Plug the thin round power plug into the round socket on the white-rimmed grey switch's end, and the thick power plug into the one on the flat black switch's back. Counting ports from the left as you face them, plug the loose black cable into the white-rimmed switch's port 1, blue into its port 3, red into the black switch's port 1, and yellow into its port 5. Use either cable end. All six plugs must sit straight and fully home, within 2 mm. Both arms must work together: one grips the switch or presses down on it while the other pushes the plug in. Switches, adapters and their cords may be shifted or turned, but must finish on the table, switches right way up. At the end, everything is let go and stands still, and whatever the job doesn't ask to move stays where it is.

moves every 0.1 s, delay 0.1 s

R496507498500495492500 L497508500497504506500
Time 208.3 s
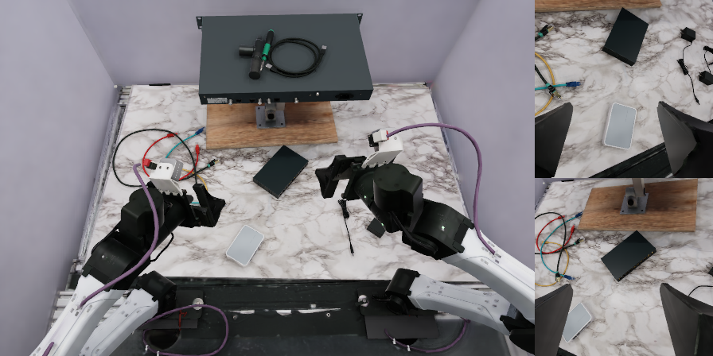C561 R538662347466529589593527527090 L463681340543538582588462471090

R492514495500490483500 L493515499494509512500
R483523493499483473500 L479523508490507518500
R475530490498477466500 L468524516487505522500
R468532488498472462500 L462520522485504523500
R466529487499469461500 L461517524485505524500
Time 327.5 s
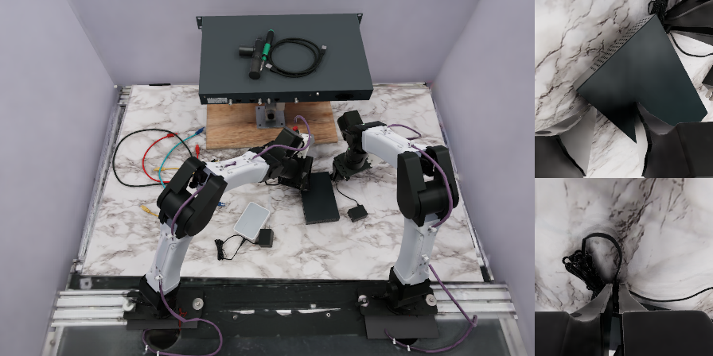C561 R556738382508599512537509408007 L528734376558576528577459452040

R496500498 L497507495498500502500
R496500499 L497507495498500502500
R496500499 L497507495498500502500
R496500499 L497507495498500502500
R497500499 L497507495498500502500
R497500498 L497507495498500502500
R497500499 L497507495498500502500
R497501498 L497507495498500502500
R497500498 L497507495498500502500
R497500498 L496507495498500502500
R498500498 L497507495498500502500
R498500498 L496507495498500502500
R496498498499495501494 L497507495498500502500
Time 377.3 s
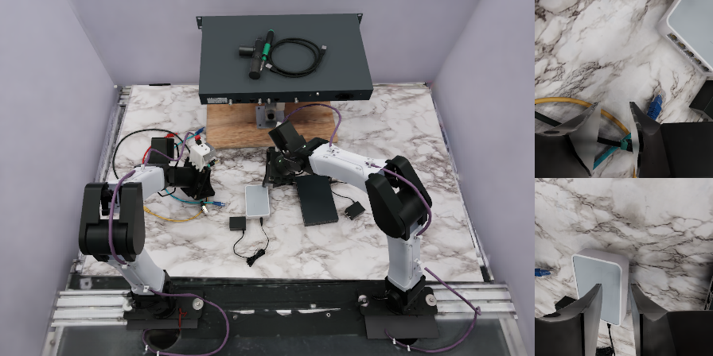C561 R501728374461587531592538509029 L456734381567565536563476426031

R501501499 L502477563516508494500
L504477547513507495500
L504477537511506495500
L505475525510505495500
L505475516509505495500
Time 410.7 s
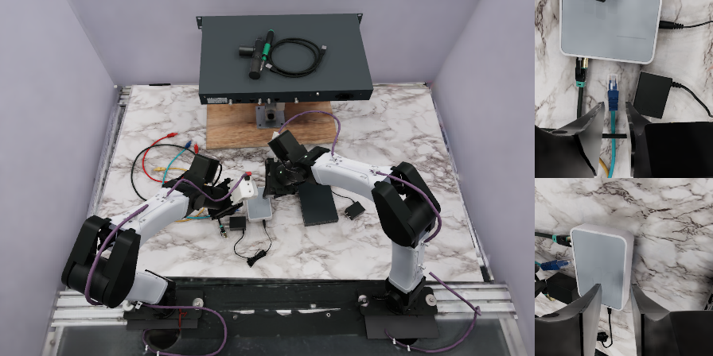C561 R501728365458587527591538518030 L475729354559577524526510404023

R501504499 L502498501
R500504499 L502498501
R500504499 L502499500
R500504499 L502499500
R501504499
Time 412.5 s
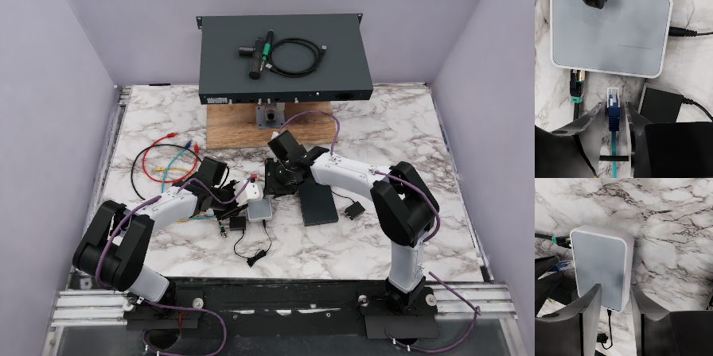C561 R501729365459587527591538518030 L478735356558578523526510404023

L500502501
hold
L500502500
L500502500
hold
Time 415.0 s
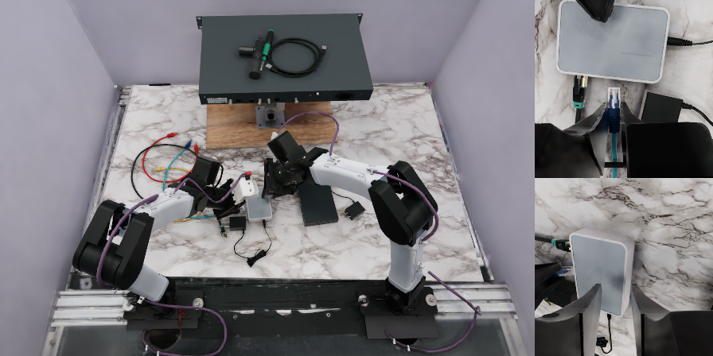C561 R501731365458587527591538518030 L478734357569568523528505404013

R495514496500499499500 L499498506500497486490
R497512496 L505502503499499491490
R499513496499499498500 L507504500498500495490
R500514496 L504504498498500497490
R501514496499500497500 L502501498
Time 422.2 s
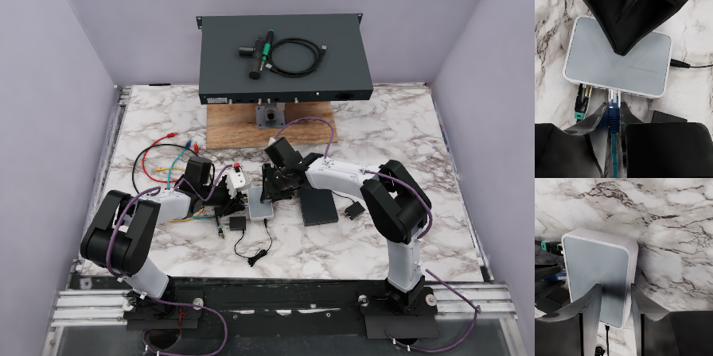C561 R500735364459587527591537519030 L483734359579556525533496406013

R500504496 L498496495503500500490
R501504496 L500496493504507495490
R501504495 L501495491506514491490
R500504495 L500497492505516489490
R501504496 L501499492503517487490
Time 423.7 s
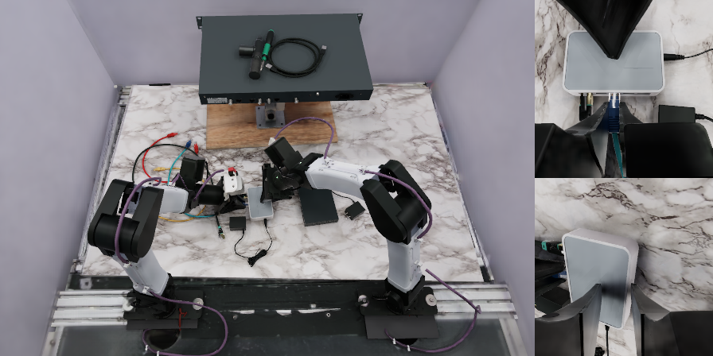C561 R500735365459587527591537519030 L483734360589545513514501401012

R500504495 L498501495497501499490
R500504495 L498501495497500499490
R500504495 L499501496497500499490
R500504495 L499501496
R501504495 L499501496
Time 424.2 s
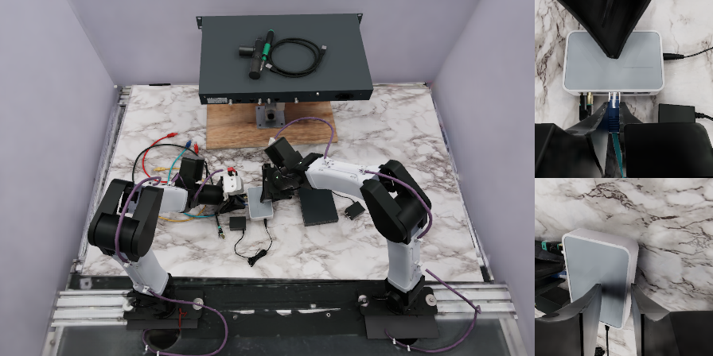C561 R500735365459587527591537519030 L483734360589544513514500401012

R501504495 L499501496
R501504495 L500501496
R501504495 L500502496
R501504495 L500502496
R501505495 L501501498500500500490
R501505496 L503501501503501499490
R501505496 L505502500503501499490
R500506495498500499500 L506502500504502499490
R498505495498499500500 L507501501504502499490
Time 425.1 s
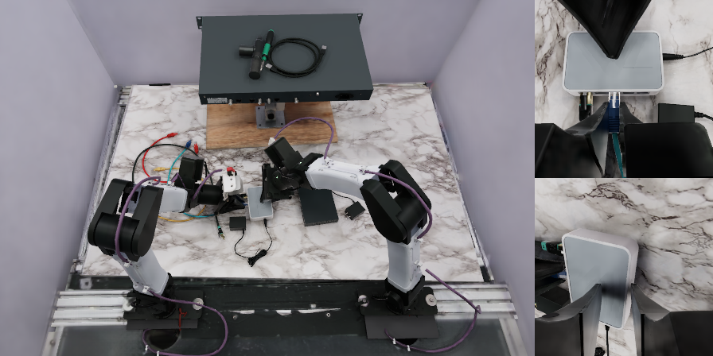C561 R500735365459587527591537519030 L483734360589543512514500401012

R496504495499499501500 L508500501504502498490
R494503495499499502500 L509499501505502498490
R492502494499498503500 L511498501505503498490
R490501494498498504500 L512498501505503498490
R489500494499498504500 L513497501506504498490
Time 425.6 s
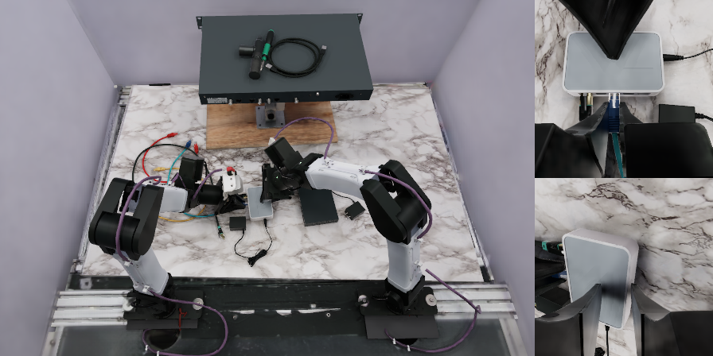C561 R500735365459587527591537519030 L483734360589543512514499401012

R489500494499498504500 L513497501506504498490
R489500494499498504500 L513497501506504498490
R489500494499498504500 L513497501506504498490
R489500494499498504500 L513497501506504498490
R489500494499498504500 L513497501506504498490
R489500494499498504500 L513497501506504498490
R489500494499498504500 L513497501506504498490
R489500494499498504500 L513497501506504498490
R489500494499498504500 L513497501507504498490
R489500494499498504500 L513497501507504498490
R489500494499498504500 L513497501507504498490
R489500494499498504500 L513497501507504498490
R489500494499498504500 L512497501507504498490
R489500494499498504500 L512497500507504498490
R489500494499498504500 L512497500507504499490
R492502494498498503500 L512497501507504497490
R494503494498499501500 L511497502508504495490
R496505494 L509499502508504494490
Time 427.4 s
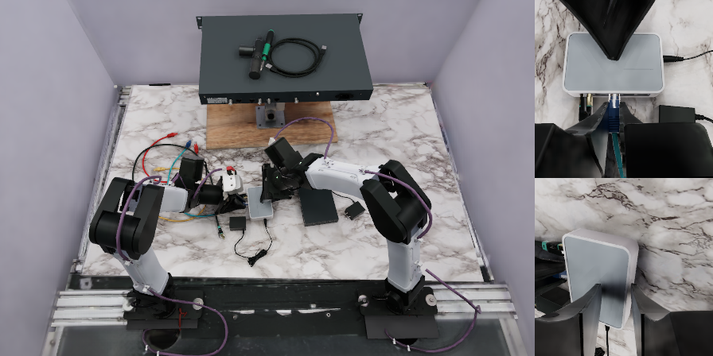C561 R500735365459587528591537519030 L483734360590542512514499401012

R498506494498499500500 L508500501508503493490
R498506493 L505503500506502493490
R499507493 L503506499505501495490
R496505493 L505504499504502496490
R494504493498499502500 L507503499504502498490
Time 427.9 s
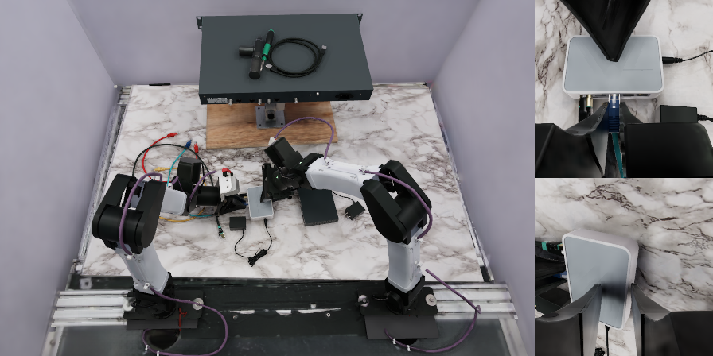C561 R500735365459587528591537519030 L483734360593534512513500401012

R491503493497498503500 L509502499504502499490
R489502493498498504500 L510501499505502499490
R487501492498497504500 L511500499505502499490
R486500492498497505500 L513499498505502500490
R486501492498497505500 L512499499505502500490
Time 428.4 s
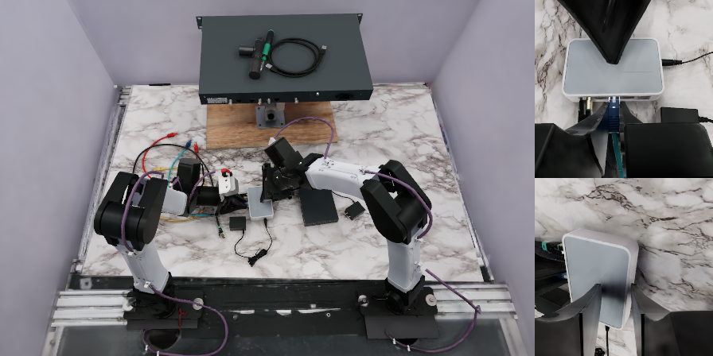C561 R500735365459587528591537519030 L484734360594533512512500401012

R486501492498497505500 L511499499505502500490
R486501493498498505500 L511500498505503500490
R486501493498498505500 L511500498505503500490
R486501492498497505500 L511500498506503500490
R486501493498497505500 L511500498506503500490
R486501493498498505500 L511500498506503500490
R486501493498498505500 L511500498506503500490
R486501493498497505500 L511500498506503500490
R486501492498497505500 L511499498506503500490
R486501493498497505500 L511499499506503500490
R486500493498497505500 L511500498506503500490
R486501493498498505500 L511500498506503500490
R486501492498497505500 L511500498506503500490
R486501493498498505500 L511500498506503500490
R496501496499499502500 L503501497502502500490
R506501500500500500500 L495502496499501500490
R508501500 L492502497
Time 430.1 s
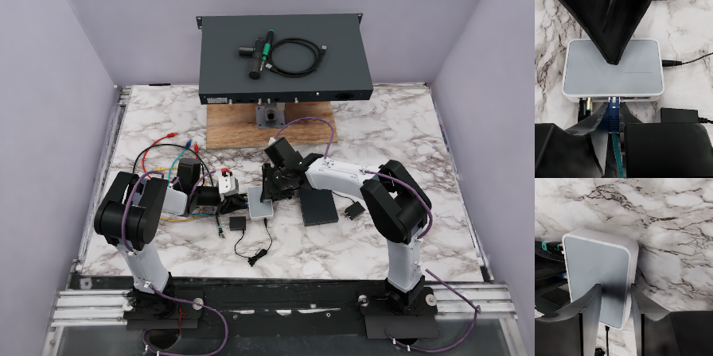C561 R500735365459587528591537519030 L484734360594533512512499401012

R510500499 L490501498499500500490
R510500499 L493502497499500501514
R512499499 L495502498499499501511
R514499496497500496500 L496505495497499503510
R516499493496500495500 L495510494494497505500
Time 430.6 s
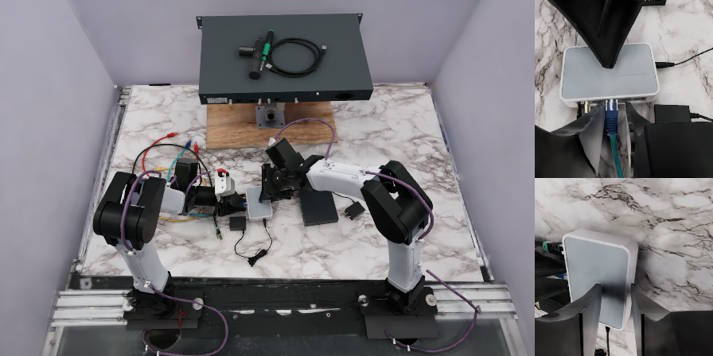C561 R499735364456585528590540520030 L484732359596528507507498400023

R516488492496499494500 L492503498493494508500
R516477491496498494500 L490493499491492509500
R519462492498493495504 L484483507490485513500
R520448495501488498500 L478479516490479516500
R529438502507480503520 L470483526487469521500
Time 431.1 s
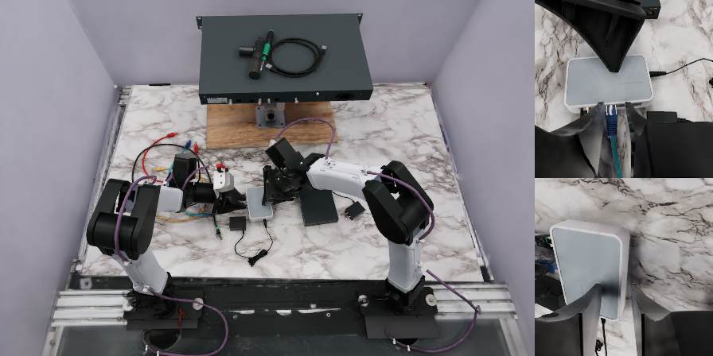C561 R503735360463590521592533522033 L483723359596528508510497401023

R535427512513475509517 L463491533484462524500
R547430517518472513512 L458496537482456525500
R557442513520470514500 L455498541483452525500
R561465510519472512500 L451504531484448524500
R559481514517474511500 L449509520485445523500
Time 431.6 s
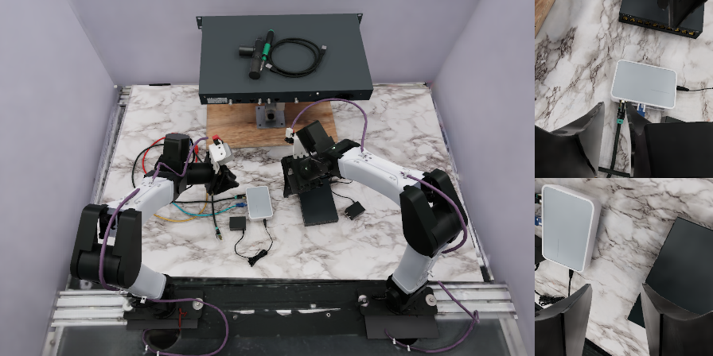C561 R524721364453586522582533547050 L476712372582545536544492411023

R548493526515479510500 L448512509487442519500
R539499535515483510500 L447513506490440516500
R527500538514486510500 L446517508493439512500
R520505537511489509500 L444520512495439510500
R512500531510491509500 L447515521500442507500
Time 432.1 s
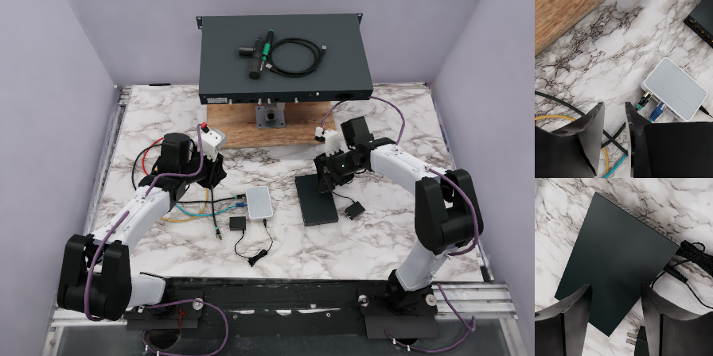C561 R543729372448583520574532559050 L466710375549557566584491446023

R507492529510493509500 L450507527506446504500
R500480527511495509500 L449513533508451504500
R495474524511496509500 L447524535508454504500
R494472523511497509500 L446537545504458505500
R493472521510498508500 L446542553502461506500
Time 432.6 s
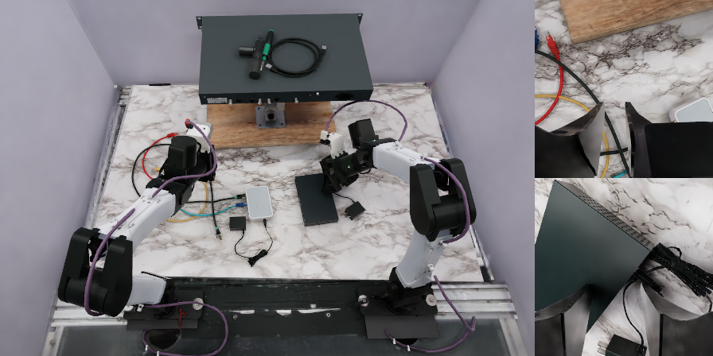C561 R546734374447583518571533562050 L457715384520555581598490483023

R494472521510498508500 L447531563504465506500
R494473521509498508500 L451514571507468506500
R495475519509499507500 L459498567511474506500
R496481512507499506500 L464496558511477506500
R497488504504499504500 L466505537507480507500
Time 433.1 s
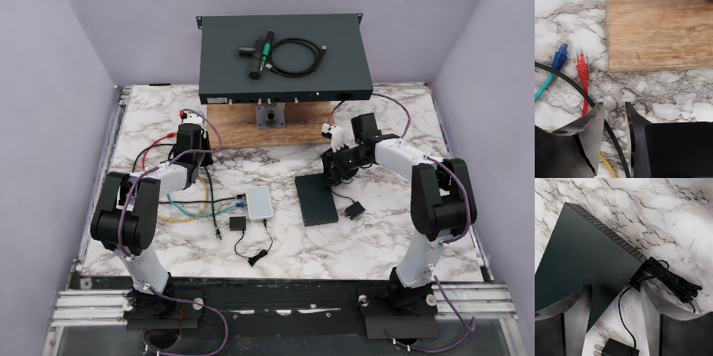C561 R545729379442578523568532565050 L449726408503555583599489504023

R498491499 L467515521504482508500
R499493499 L469514509502484508500
R500496499 L471508505502484508500
L472501504503485508500
R501503498 L473499504503485508500
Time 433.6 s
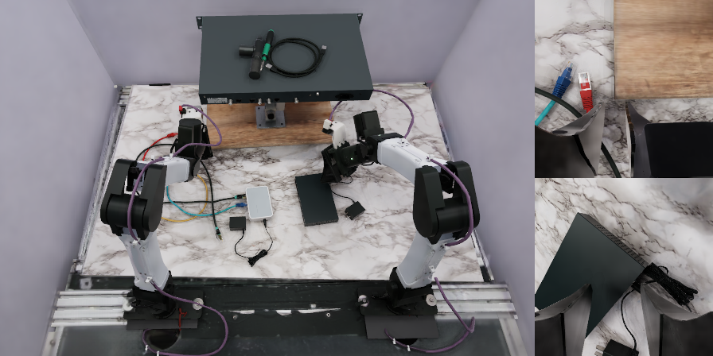C561 R544726380440576524567532567050 L448730411501556583599489506023

R501504498 L473499503503485508500
R501504498 L473500503503485508500
R501504498 L474500502502486508500
R501504498 L476501501502487507500
R501504498 L478501500501489507500
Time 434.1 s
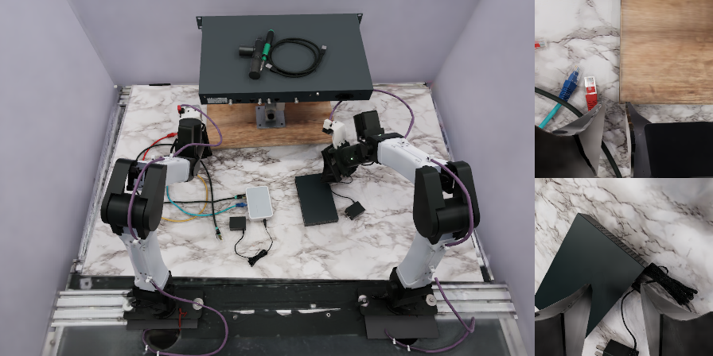C561 R544726380440576524567532567050 L446729412496554584599491510023

R501504498 L482500499501490506500
R501504498 L486501498500492505500
R501504498 L490501498500494504500
R501503499 L494502498499497502500
R501502500 L497502498
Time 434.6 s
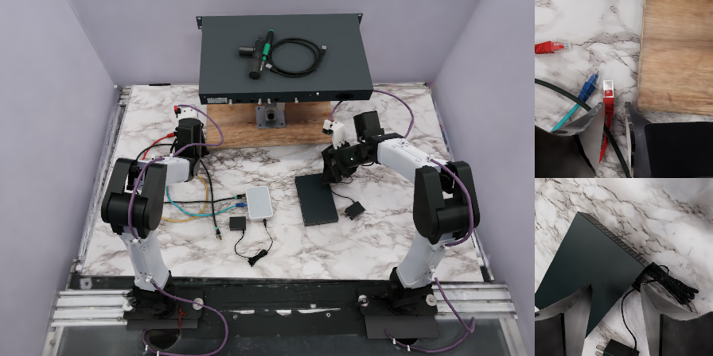C561 R545727379440576524567532567050 L441729412486552584598495519023

L500502498
L501502498
L501503498
L501503498
L501503498
L501502498
L501502498
L501503498
L501502498
L501502498
L501502499
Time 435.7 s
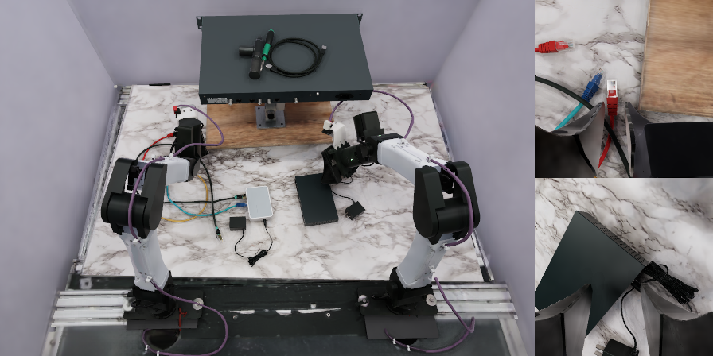C561 R545727379440576524567532567050 L441729412486552584598496519023

hold
hold
hold
hold
hold
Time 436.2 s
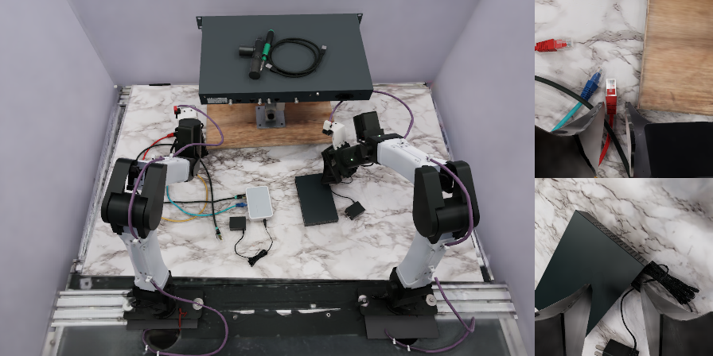C561 R545727379440577524567532567050 L441729412487553584598495518023

hold
L498501504505499502500
L497502509509499504500
L497507509510499504500
L497509508509499505500
L497504508508499504500
L497500509507499504500
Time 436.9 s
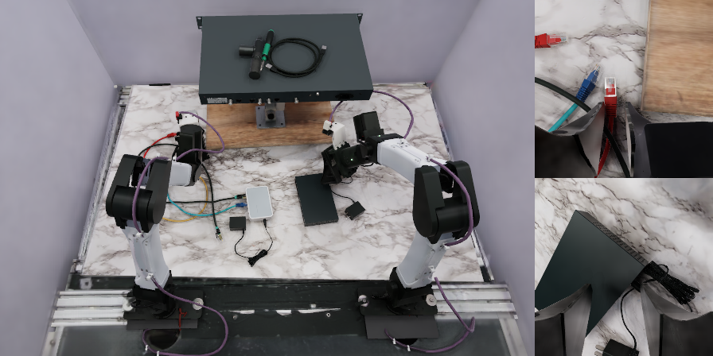C561 R545727379440577524567532567050 L441735413487549586598496517023

L497502507505498503500
L496505506503498503500
L496504504502498503500
L496502502502498503500
L496501501501498503500
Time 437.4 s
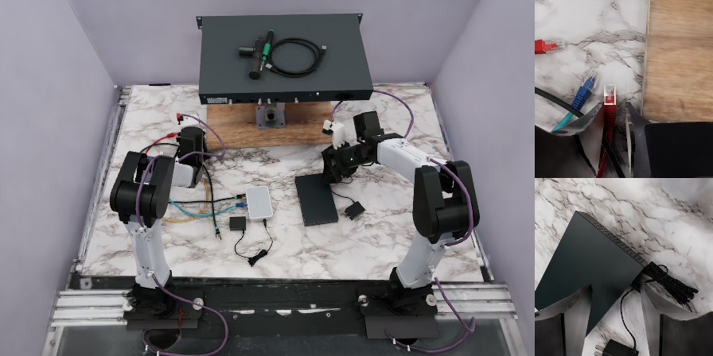C561 R545727379440577524567532567050 L441736415487546588598495517023

L496501501501498503500
L496501500500498503500
L496501500500498503500
L496501500500499503500
L497501500
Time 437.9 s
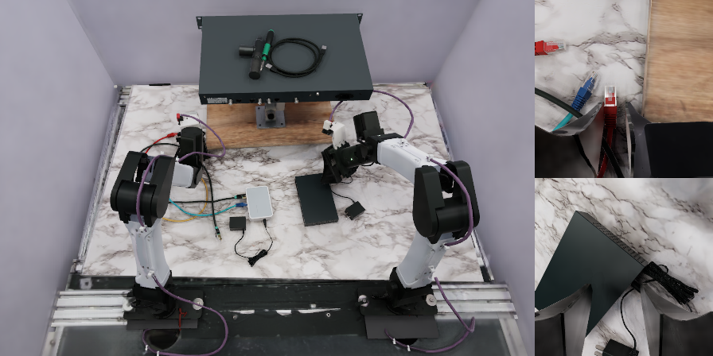C561 R545727379440577524567532567050 L440736415485546588598497518023

hold
hold
hold
hold
hold
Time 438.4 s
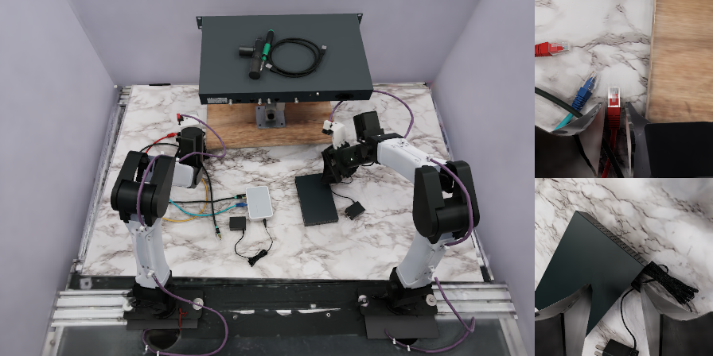C561 R545727379440577524567532567050 L440736415484545588598498518023

hold
L501500500500500500477
L501500500500500500477
L502500500500500500486
L502500500500500500488
L502500500500500500488
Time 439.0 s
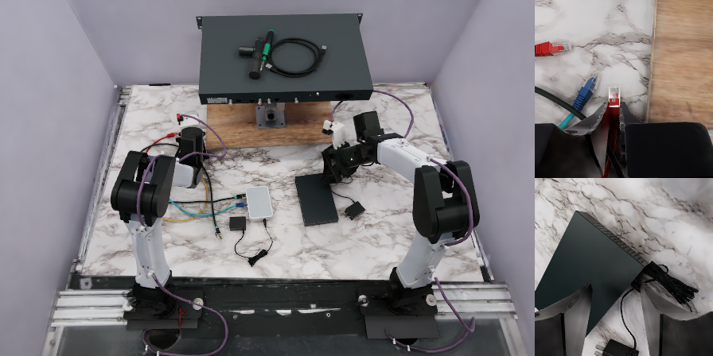C561 R545727379440577524567532567050 L440736415484545588598498519012

L501500500500500500488
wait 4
L502491498499501500490
L503482497499502500490
L508479483497506501490
L513477470496509502490
L522477447494515503490
L532480432493520503490
L541478428492526503490
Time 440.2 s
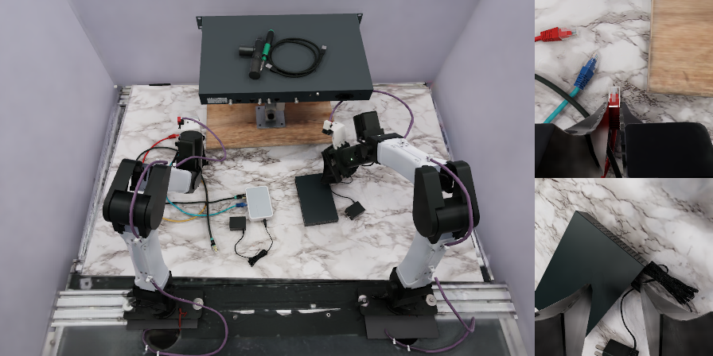C561 R545727379440577524567532567050 L444733398490553584600504509012

L546475432492530502490
L552469452494535502490
L556467465496538501490
L559479478495541502490
L562488484493543502490
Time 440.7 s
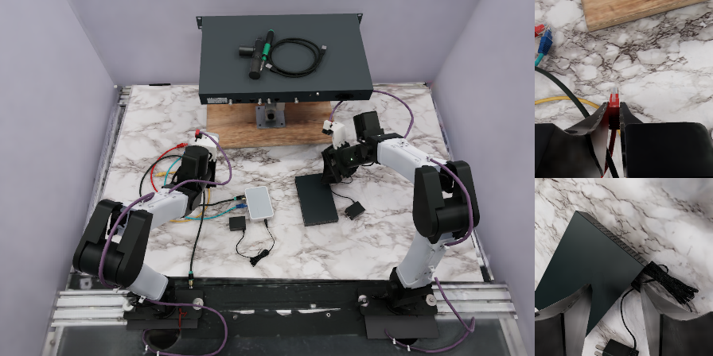C561 R545727379440577524567532567050 L458725383516559580597507476012

L565489491494545501490
L567489493494547500490
L568490493495547499490
L569489492496546498490
R498505501 L572489492498544497490
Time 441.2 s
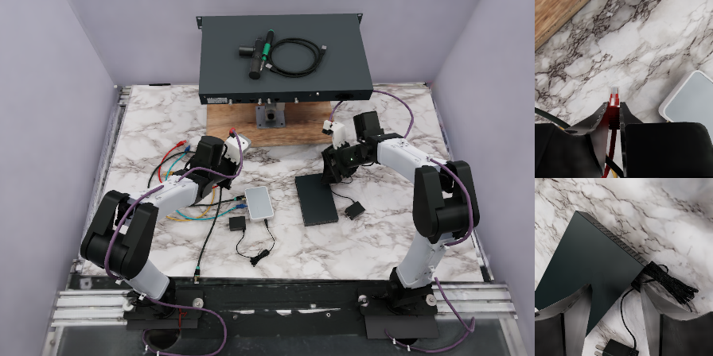C561 R545727379440577524567532567050 L478725382546567558575506434012

R496510503501501500500 L574491491498542496490
R495514502 L573495490499538494490
R494517501 L571498490500534493490
R495517498500500499500 L560503490500526493490
R496518495 L552505491501520493490
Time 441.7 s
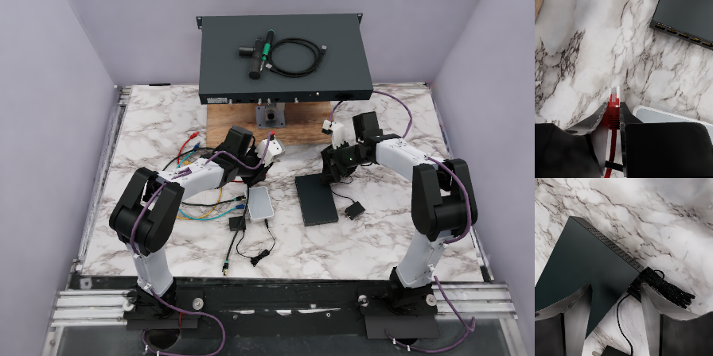C561 R544729381440576525568532566050 L501730380564569534544503410012

R498516493498500498500 L541505493501514493490
R498515492498500497500 L535503497502510493490
R499515491498499497500 L532498501502508492490
R499515490497499497500 L532496502502507492490
R498514490498499498500 L525495499501506493490
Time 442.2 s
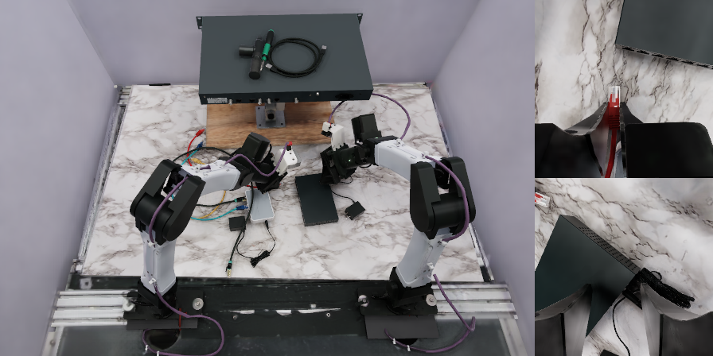C561 R545732381442577525569531565050 L510736379567569528536503407012

R498512490 L519495497500505494490
R497511491 L513495495499504495490
R497509492 L511494495498504496490
R497508493 L511495495498504496490
R497508493 L511495495498504496490
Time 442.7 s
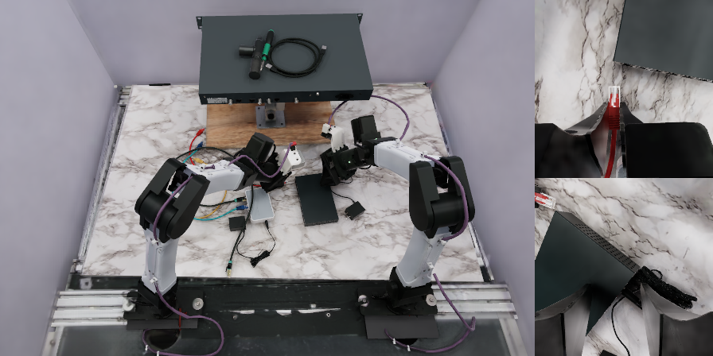C561 R545734380442578524569532565050 L513736380569567528535503406012

R497507493 L510494495498504496490
R498505496 L508495495498503497490
R499505495 L506495497499502497490
R501505495 L503495499
R501505495 L501495501
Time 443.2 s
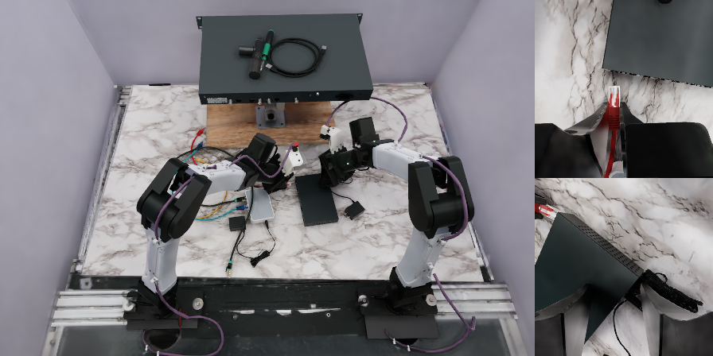C561 R544734380441577525569532565050 L515736378571566524532500405012

R502505495498500498500 L501495503
R502505495498500498500 L500495503
R502505494498500498500 L500495503
R502505495498500498500 L499497502
R502504494498500498500 L499497502
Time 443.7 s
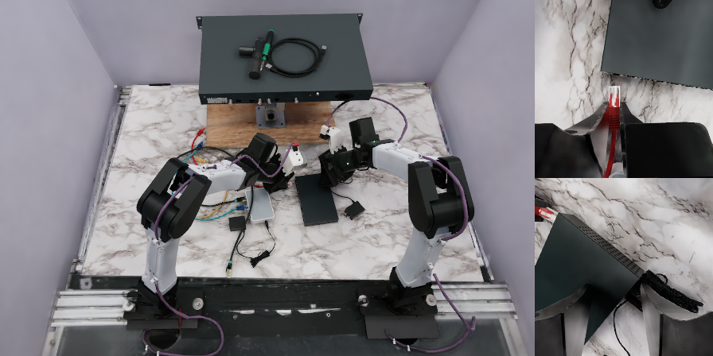C561 R544734380441577525569531566050 L515736378572566524531500405012

R502504494497500498500 L499497502
R502504494497500498500 L499497502
R502504494497500498500 L499497502
R502504494497500498500 L500497502
R502504494497500498500 L500497501
R502504495497500498500 L500497501
R502504494497500498500 L500497501
R502504495497500498500 L500498501
R502504495497500498500 L500498501
R500504494497499499500 L503495504501498500490
R499503493497499500500 L505493506501497501490
R499503493497499500500 L508493506
R499503494497499500500 L509495506
R500503494 L507499501500499501490
R500503494 L506503499
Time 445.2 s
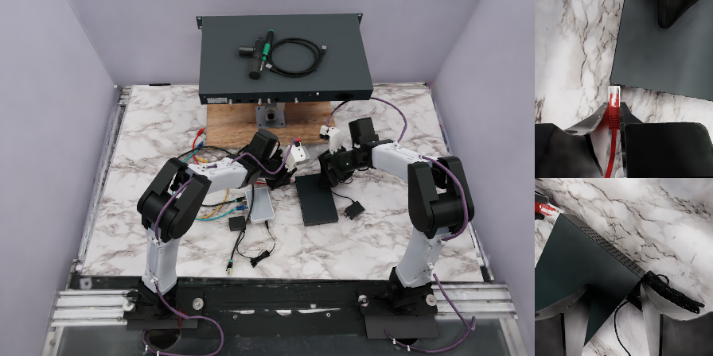C561 R543734380441577525568531566050 L518732380572564527533502406012

R500503494 L505504498
R500503494 L506504498499500501490
R500503494 L506504499
R501503495 L506504499
R500503495 L505504499
R501503496 L506504499
R501503496 L506504499
R501503496 L505504499
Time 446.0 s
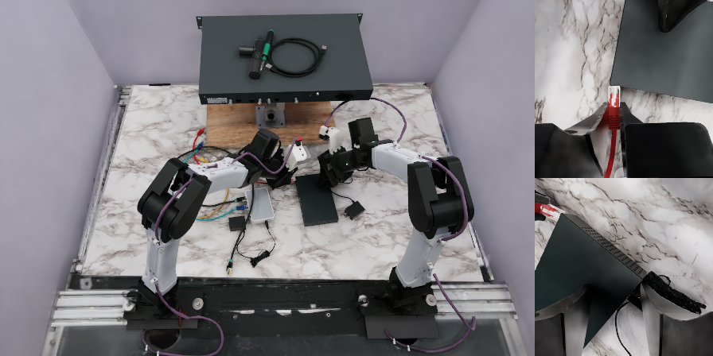C561 R543734379441577523568532566050 L518732380572565527534502406012

R501502497 L505504499
R501502499 L504504499
R501502500 L503504499
R501502500 L503503499
R501502500 L503501499
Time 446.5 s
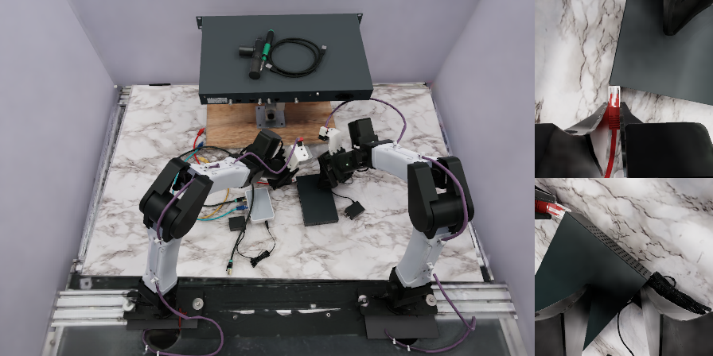C561 R543734379440577523568533566050 L518734380571566526534501406012

R501502500 L502498500
R501502500 L501497500
R501502500 L501497501
R501502500 L501497501
R501502500 L501497501
R501502500 L501497500
R501502500 L501497501
R501502500 L501497501
R501502500 L501497501
R501502500 L500501498500502500490
R501502500 L499505496499503501490
L499505496
L499505496
R501502500 L501504497499503500490
R501502500 L503503497
L504502497500503499490
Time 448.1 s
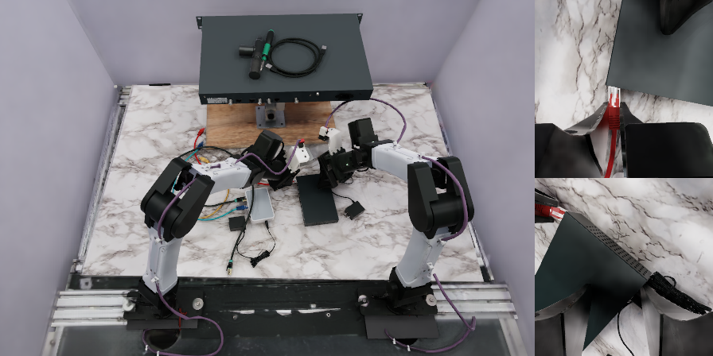C561 R543734379440577523568533566050 L519734380571566526533501406012

L505502497
L506499495
R501502500 L506497494
L507496492
R501502500 L507495491
L507495491
L507495491
L509494490502509495490
L511492489504516490490
L510494490504519488490
R501502500 L507495493504519487490
R501501502 L503498499503515489490
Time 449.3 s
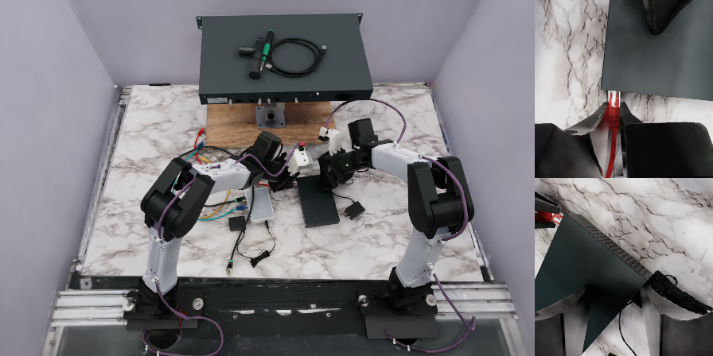C561 R543734378440577522568534565050 L520734378577561518522501402012

R501501503 L501500501502513490490
R501501503 L502500501502509493490
R501501503 L502500502502506495490
R501501503 L502500501502504497490
R501501503 L502500501501503497490
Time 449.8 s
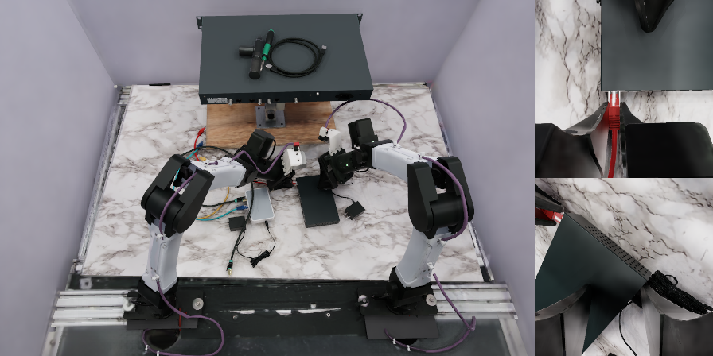C561 R543734378440577522568534565050 L520734378582556512515500401012

R500501503 L502500501501503498490
R501501503 L502500501501502498490
R501501503 L502500501
R501501503 L502500501
R500501503
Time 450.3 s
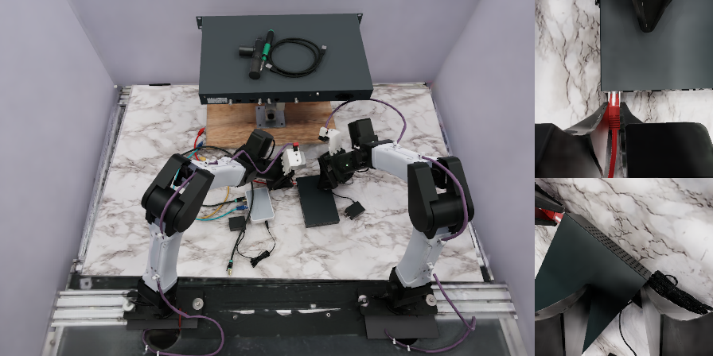C561 R543734378440577522568534565050 L520734378583555511513500401012

R501501503
R501501503
R501501503 L498499501
R501501504 L498499501
R501501504 L498499501
R501501504 L498499501
R501502501500500499500 L500498501501499500490
R500504498 L502497502501498499490
R500504496498500499500 L503497501
R499505494498499500500 L504498499
R498505494 L505497499502499498490
R496504493497499501500 L506496500502499498490
R495504493497498501500 L507495500502499498490
R494503493497498502500 L508494500503499497490
R493503492497498502500 L509494500503500497490
R492503492497497503500 L510493500503500497490
R492503492497497503500 L509493500503500497490
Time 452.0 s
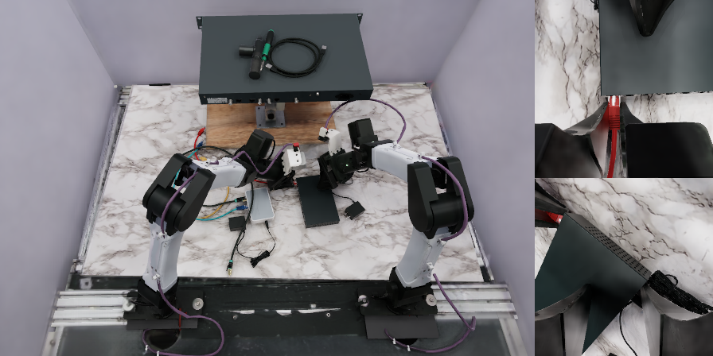C561 R543734378440577521567534566050 L521734378584554511513500401012

R492503492497497503500 L509493500503500497490
R492503492497497503500 L509493500503500497490
R492503492497497502500 L509493500503500497490
R492503492497497502500 L510493500503500497490
R492503492497497503500 L509493500504500497490
R492503492497497503500 L509493500504500497490
R492503492497497503500 L509493500504501497490
R492503492497497503500 L509493500504501498490
R492503492497497503500 L509493500504501498490
